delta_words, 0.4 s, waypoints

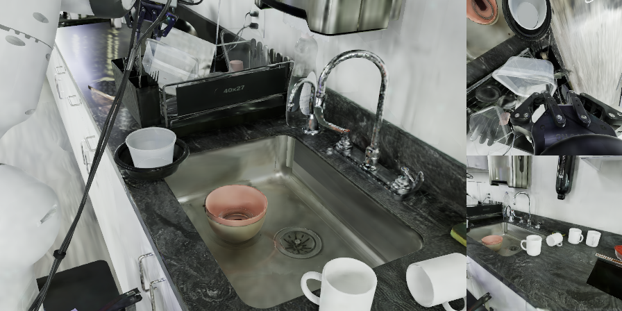R -222 335 1163, -22 97 12, -97 -23 6, 35. Camera 727, 0 50 87, 100 0 0

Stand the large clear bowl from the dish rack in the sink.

R left 2 down 20 away 6 tipaway 1 close 1
